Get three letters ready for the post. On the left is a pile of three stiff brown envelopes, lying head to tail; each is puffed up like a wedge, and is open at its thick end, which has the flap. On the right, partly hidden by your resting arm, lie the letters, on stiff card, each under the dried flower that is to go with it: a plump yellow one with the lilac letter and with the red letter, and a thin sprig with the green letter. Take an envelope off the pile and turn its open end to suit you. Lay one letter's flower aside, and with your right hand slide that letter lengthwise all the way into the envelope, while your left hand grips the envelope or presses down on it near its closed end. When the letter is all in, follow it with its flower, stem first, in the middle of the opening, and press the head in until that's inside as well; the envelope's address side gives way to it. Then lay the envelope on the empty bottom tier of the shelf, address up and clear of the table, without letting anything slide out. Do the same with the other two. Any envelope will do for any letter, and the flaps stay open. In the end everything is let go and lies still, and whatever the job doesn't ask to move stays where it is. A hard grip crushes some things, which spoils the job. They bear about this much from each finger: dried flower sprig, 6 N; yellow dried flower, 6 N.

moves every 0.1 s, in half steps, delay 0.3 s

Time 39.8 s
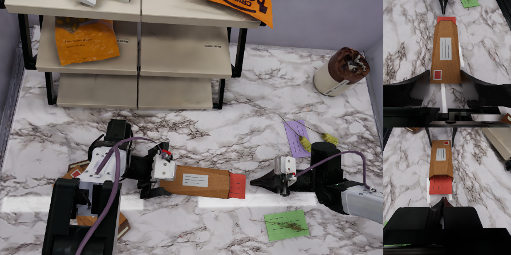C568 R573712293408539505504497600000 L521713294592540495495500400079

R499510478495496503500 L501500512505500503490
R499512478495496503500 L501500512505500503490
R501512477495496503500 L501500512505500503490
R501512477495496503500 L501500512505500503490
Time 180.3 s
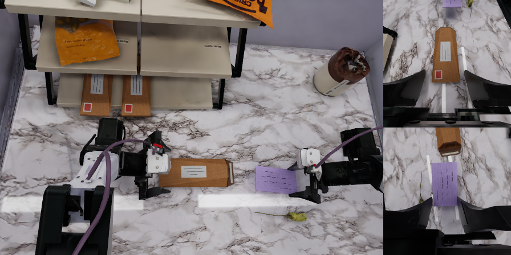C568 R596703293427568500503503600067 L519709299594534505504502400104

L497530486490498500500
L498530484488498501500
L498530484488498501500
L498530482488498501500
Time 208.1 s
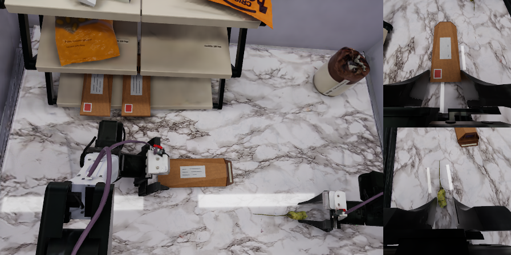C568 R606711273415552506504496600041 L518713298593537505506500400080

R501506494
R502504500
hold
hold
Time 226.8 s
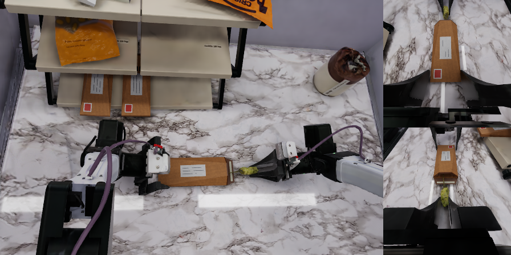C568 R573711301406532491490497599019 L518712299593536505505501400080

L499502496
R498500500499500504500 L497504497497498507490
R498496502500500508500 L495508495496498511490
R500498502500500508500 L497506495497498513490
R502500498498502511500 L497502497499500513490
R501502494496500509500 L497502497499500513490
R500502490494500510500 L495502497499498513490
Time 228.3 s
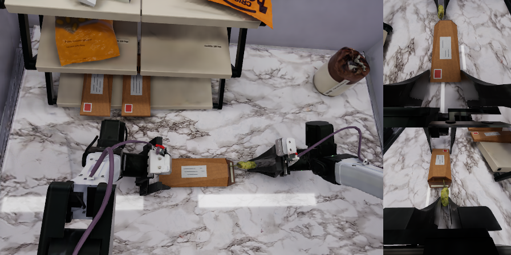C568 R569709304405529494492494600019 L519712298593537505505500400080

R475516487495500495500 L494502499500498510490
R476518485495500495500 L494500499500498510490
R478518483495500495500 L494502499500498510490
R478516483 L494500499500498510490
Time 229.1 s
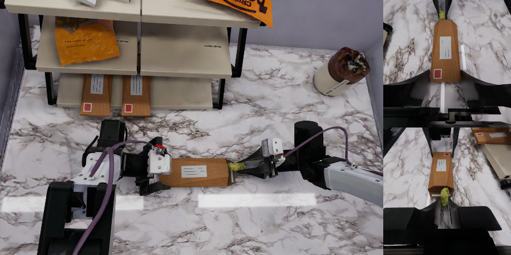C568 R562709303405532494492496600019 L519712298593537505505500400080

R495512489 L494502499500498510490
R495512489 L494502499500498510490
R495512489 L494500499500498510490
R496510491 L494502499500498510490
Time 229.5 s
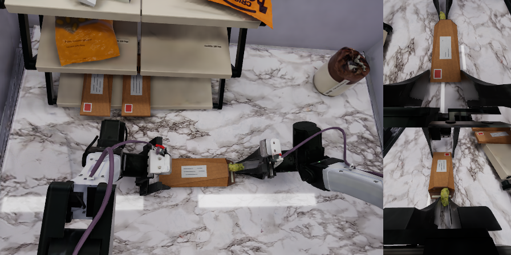C568 R562710303405532494492496600019 L519712298593537505505500400080

R499508494 L494502499498498511490
R500506498 L494502499500498510490
R502506498 L494500499500498510490
R502506498 L494502499500498510490
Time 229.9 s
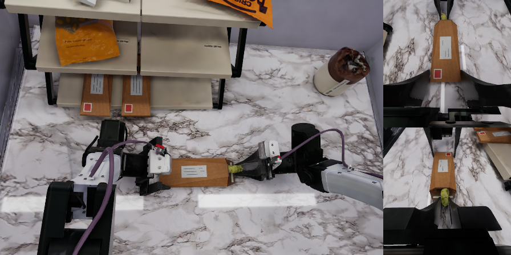C568 R561710301405532493492496600019 L519712298593537505505500400080

R502506498 L494502499500498510490
R502506500 L494502499500498510490
R502506498 L494502499500498510490
R502506500 L494500499500498510490
R500504500 L494502499500498510490
L494502499500498510490
L494502499500498510490
L494502499500498510490
L494500499500498510490
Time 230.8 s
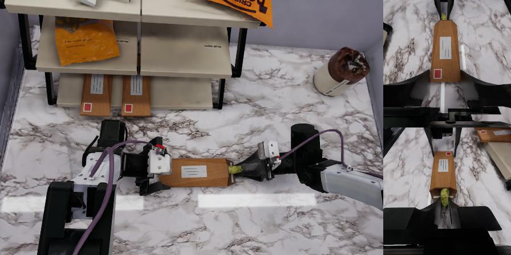C568 R561711301406532493492497600019 L519712298593537505505500400080

L494502499500498510490
L494502499500498510490
R500498500500498500526 L494500499499498513490
R500498500500498500526 L494500499500498516490
R518500490498498492519 L494500499500498516490
R535498482497496486500 L492500500499498515490
R546486487499496488500 L490500500499496513490
R552474492502498491500 L490500500499496513490
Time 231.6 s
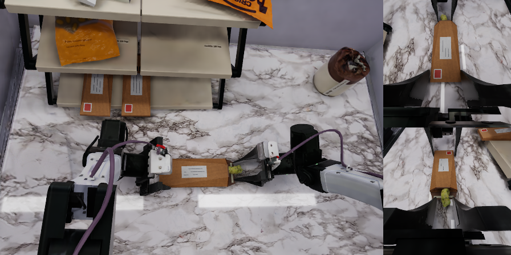C568 R562712300406533492491499600044 L519712298592539504504500400080

R551470499505500495500 L490500500498496511490
R541474509508502498488 L490500500498496511490
R528476516510502500488 L490500500498496511490
R519478522511502502491 L490500500498496511490
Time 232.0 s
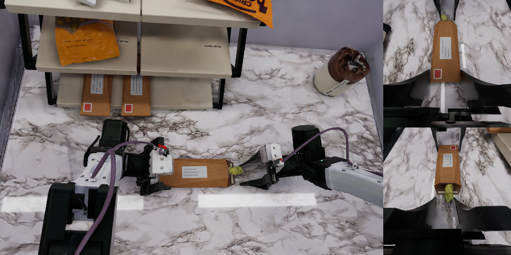C568 R567712298408537489489502599044 L519713298592539504504501400080

R515478521511502502500 L490500500499496513490
R510484518509502502493 L490500500498496511490
R505490515509502502493 L490500500499496513490
R501494512507500503495 L490500500498496511490
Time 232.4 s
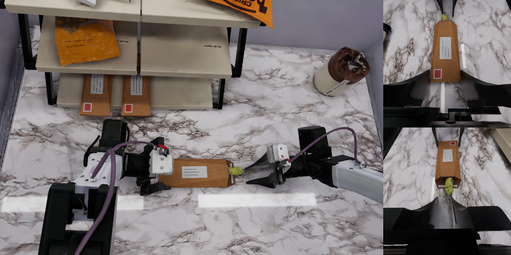C568 R571712299408538491490501600032 L519713298592539504504500400080

R500496510507500503500 L490500500498496511490
R502496510 L490500500500496510490
R502496510 L490500500500496510490
R504494509 L490500500498496511490
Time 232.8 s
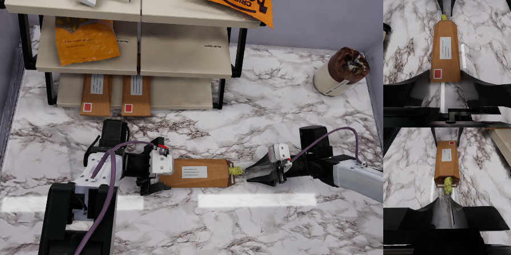C568 R571712299408538491490500600027 L519713298592539504504500400080

R502494510 L490500500498498511490
R504496509 L490500500498498511490
R502496508 L490500500498498511490
R501496506 L490500500498498511490
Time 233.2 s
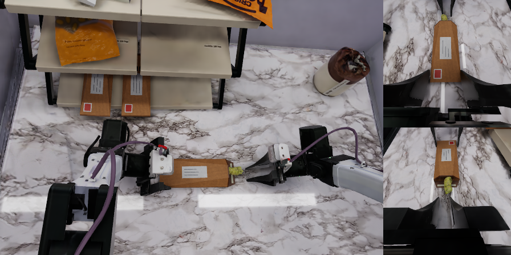C568 R571712299408537491490499600027 L519712298592539504504501400080

R501496506 L490500500498498511490
R501496504 L490500500498498511490
L490500500498498511490
L490500500498498511490
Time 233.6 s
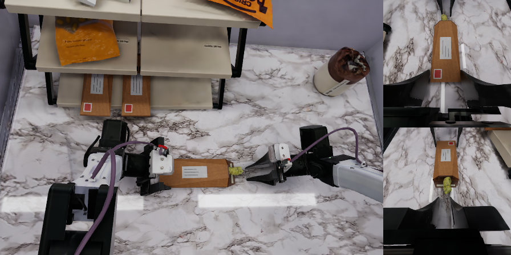C568 R571712300408537492490498600027 L519712298592539504504501400080

L490500500498498511490
L490500500498498511490
L490500500498498511490
R499498504500500500481 L490500500498498511490
R498496511500502500481 L490500500498498511490
R487496513500502502487 L490500500498498511490
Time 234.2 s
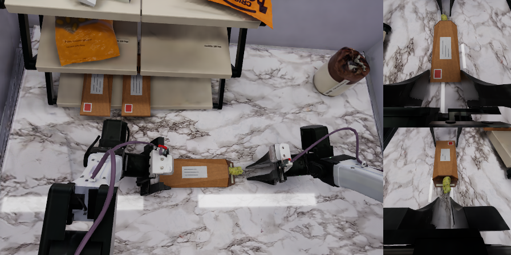C568 R571712300408537492491498600027 L519712298592539504504501400080

R476496514501502504500 L490500500498498511490
R467498508499502506500 L490500500498498511490
R460498505497502507500 L490500500498498511490
R454498496497500507500 L490500500498498511490
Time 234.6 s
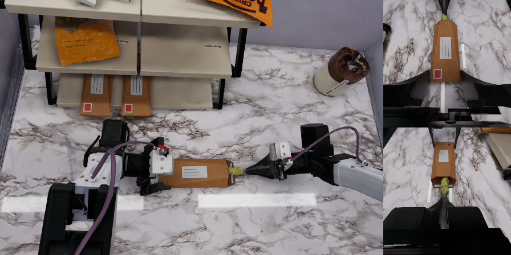C568 R570712302407537494491495600006 L519712298592539504504501400080

R454500488495500507500 L490500500498498511490
R457504483493500506500 L490500500498498511490
R459506481491500506500 L490500500498498511490
R461508480491500506500 L490500500498498511490
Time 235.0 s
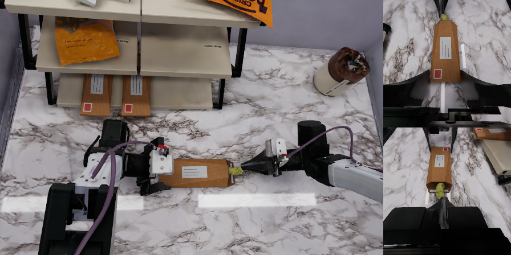C568 R565710304406533495492492599006 L519712298592539504504501400080

R463508480491500506500 L490500500498498511490
R465508479493502506500 L490500500498498511490
R466508479493502506500 L490500500498498511490
R469508480493500506500 L490500500498498511490
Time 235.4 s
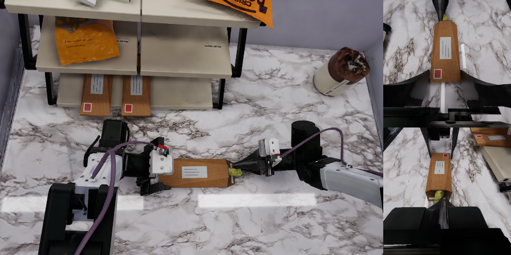C568 R560710304405530494492493599006 L519712298592539504504501400080

R472508484493502506500 L490500500498498511490
R474508483495500503500 L490500500500498510490
R469508480 L492500500500498510490
R466510477497496503500 L492500502500498510490
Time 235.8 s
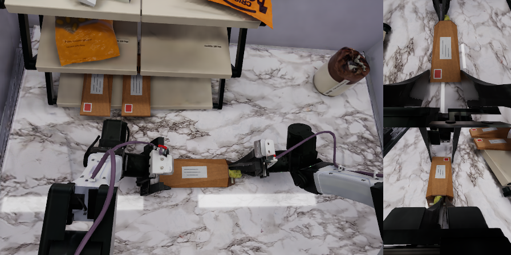C568 R557710303404527494493495600006 L519713298592539504505500400080

R463510473 L492500500500498510490
R463510473 L494500499500498510490
R465510473 L494500499500498510490
R467510473 L496500499500498510490
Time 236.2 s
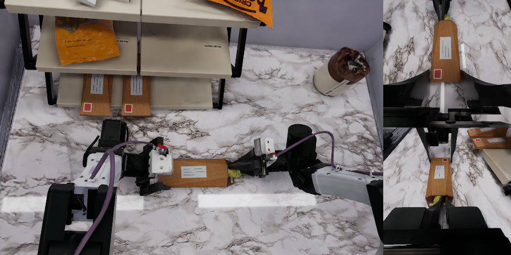C568 R556710304403524495494496600005 L519713298592540505505500400080

R469510472 L496500499500500510490
R469510470 L496500499500500510490
R469510470 L496500499500500510490
R469510470 L496500499500500508490
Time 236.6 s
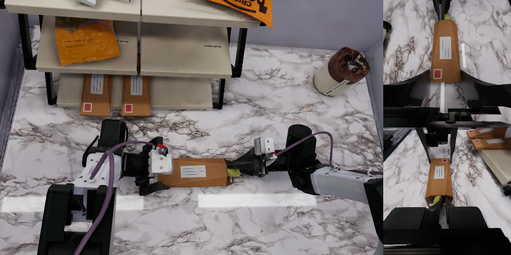C568 R556710304403524496495496600005 L518713298591540505506500400080

R469510470 L496500499500500508490
R481512471499494496500 L496500499500500508490
R494512473497492495500 L496500499500500510490
R503510477497492495500 L496502499500500510490
R514506480496494493500 L496502499500500510490
R523498491496494493500 L496500499500500508490
R533494499496498493500 L496500499500500508490
R544494496496500491500 L496500499500500508490
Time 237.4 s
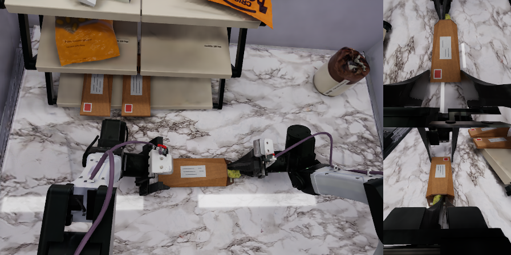C568 R556712303403525493492496600005 L518713298591540505505500400080

R552494496497502488500 L496502499500500510490
R552492494499502486500 L496502499500500510490
R547490491501500485500 L496502499500498510490
R537490490501500487500 L494500499500498508490
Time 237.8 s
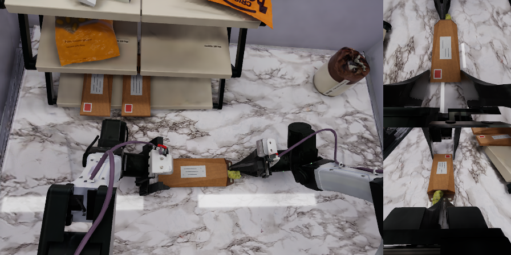C568 R562712303404528492491498600005 L519713298591540505505500400080

R532490489503500487500 L494500499500498508490
R527490492504502489500 L494500499500498508490
R525492494506502488500 L494502499500498510490
R520490498506504490500 L494502499500498510490
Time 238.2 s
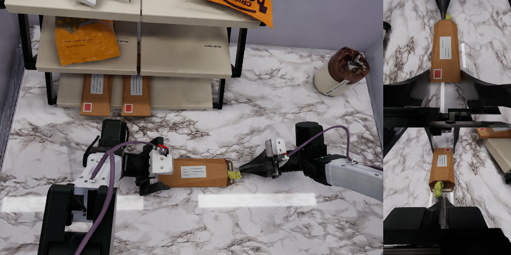C568 R567712302405531491490499600005 L519713298591540505505500400080

R515492495504502489509 L494502499500498510490
R514494491504502489509 L494500499500498508490
R515498486502502489507 L494500499500498508490
R514498489502504491500 L494500499500498508490
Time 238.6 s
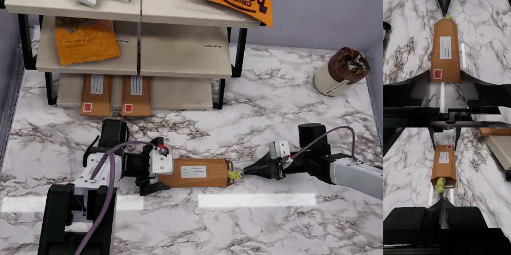C568 R570712302406533491490498599007 L519713298591540505505500400080

R512498489502504491500 L494500499500498508490
R512498489500504492500 L494502499500498508490
R510498491502504491500 L494502499500498510490
R508496492500504492500 L494502501500498510490
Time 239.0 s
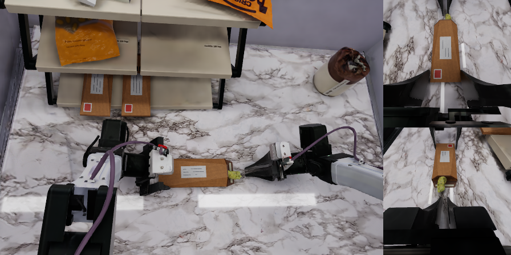C568 R570712301406534491490498599013 L519713298591540505505500400080

R508496492500504492500 L494502501500498510490
R507496494501502494500 L494500499500498508490
R505500495 L494500499500498508490
R503502495 L494500499500498508490
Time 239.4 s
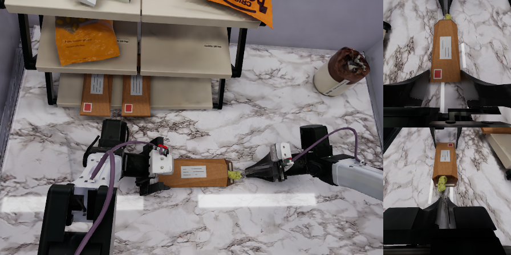C568 R571712300407536492490497599013 L519713298591540505505500400080

R501504496 L494500499500498508490
L494502499500498510490
L494502501500498510490
L494502499500498510490
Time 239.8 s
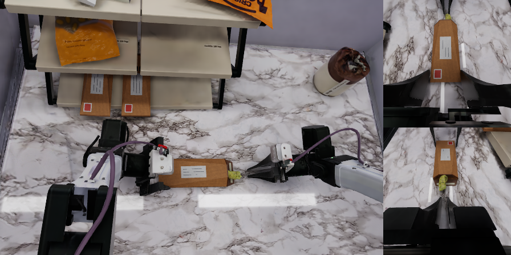C568 R572712300408538492491497600013 L519713298591540505505500400080

R493500495500500502496 L494500499500498508490
R490498492 L494500499500498508490
R485498489 L494500499500498508490
R487494497 L494500501500498508490
R483496496 L494502501500498510490
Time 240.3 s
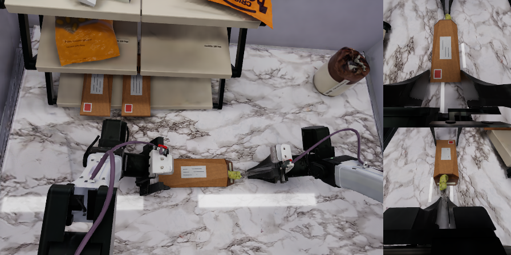C568 R572712299408537492491497600010 L519713298591540505505500400080

R478496495 L494502499500498510490
R473498492501498504500 L494502499500498510490
R476498493 L494500499500498508490
R483498498 L494500499500498508490
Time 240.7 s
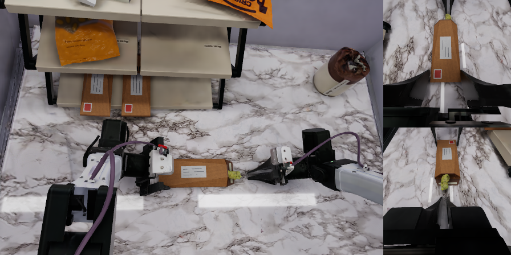C568 R571712298407537493492497600010 L519713298591540505505500400080

R487498499 L494500501500498508490
R488498501 L494500499500498508490
R490498500 L494500499500498510490
R489498498 L494502501500498510490
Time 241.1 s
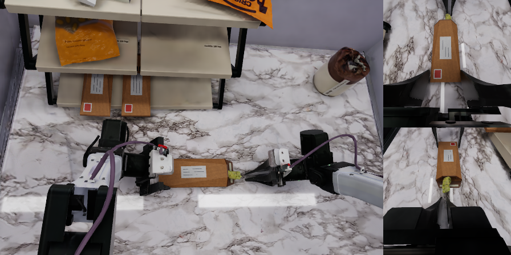C568 R570712297407536493491497600009 L519713298591540505505500400080

R489498498 L494502499500498510490
R492500500 L494500499500498508490
L494500499500498508490
L494500499500498508490
